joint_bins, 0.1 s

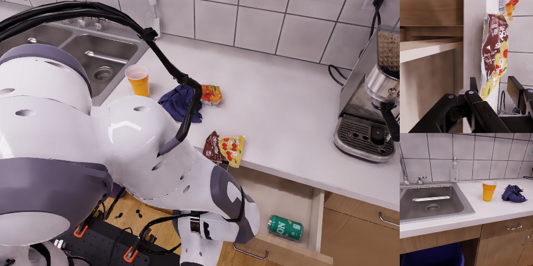R joints -61 21 8 -144 114 117 -80, 451 -282 209, 94 12 -31, 30 4 95, 42. Camera 3 -385 942, 59 24 -77, 38 -92 0

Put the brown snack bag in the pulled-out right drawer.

127 132 128 128 131 124 124 123
